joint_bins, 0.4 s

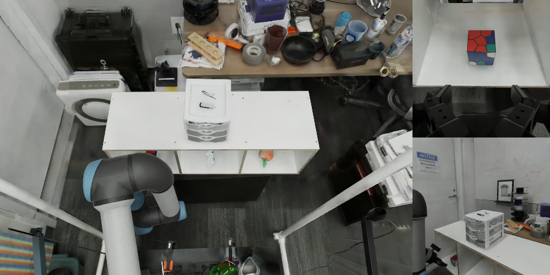R joints -169 -17 114 -226 -97 9, 560 216 -223, 64 0 -77, 0 -100 0, 85. Camera 89 -74 1116, 45 1 -89, 0 -100 -1

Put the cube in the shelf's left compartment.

128 128 127 128 128 128 255
